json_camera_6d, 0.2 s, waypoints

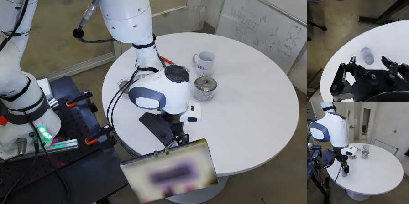R 69 148 954, 1 67 74, -63 -57 53, 87. Camera 862, -1 -67 -74
{"arm": {"position": [0.069, 0.148, 0.954], "rotation": [-0.778, 0.469, -0.417, -0.628, -0.572, 0.528], "gripper": 0.087}}

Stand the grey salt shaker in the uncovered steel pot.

{"arm": {"position": [0.069, 0.152, 0.958], "rotation": [-0.778, 0.471, -0.417, -0.628, -0.572, 0.527], "gripper": 0.087}}
